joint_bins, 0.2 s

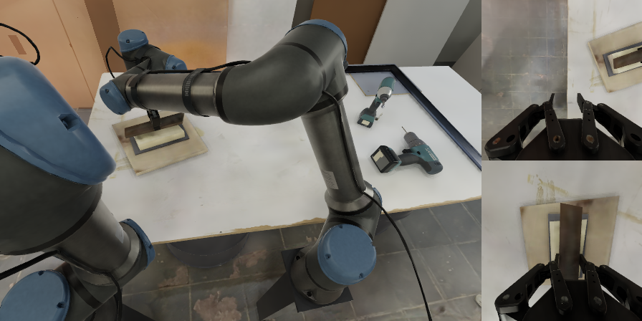R joints -42 -126 -77 -67 90 -59, 573 136 89, 0 0 -100, 96 29 0, 45. L joints -54 -81 -119 -62 84 35, 449 433 206, 17 0 -99, 0 -100 0, 50. Camera -116 7 748, 58 -18 -79, -18 -98 9

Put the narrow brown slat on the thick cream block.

128 126 126 132 128 128 14 128 128 128 128 128 128 147
